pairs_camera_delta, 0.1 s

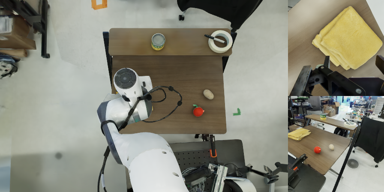R -56 -4 953, 0 15 99, -83 -55 8, 90. Camera 1095, 0 -16 -99

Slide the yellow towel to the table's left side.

done
